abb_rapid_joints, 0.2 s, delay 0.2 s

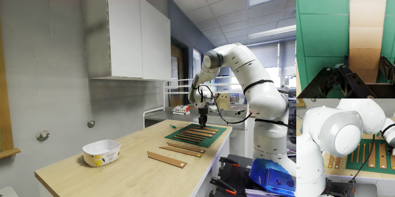R joints -12 28 -37 -117 24 138 -60, 402 -434 18, 0 1 -100, 6 100 1, 51. Camera 49 797 362, 60 -80 -7, -80 -60 -4
MoveAbsJ [-11.5,27.6,-36.9,-117.4,24.2,137.8,-60.2], vmax, fine, tool0;
g_MoveTo 51.4;

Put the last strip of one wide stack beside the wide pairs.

MoveAbsJ [-11.8,27.7,-36.7,-117.4,24.2,138.1,-60.3], vmax, fine, tool0;
g_MoveTo 17.8;
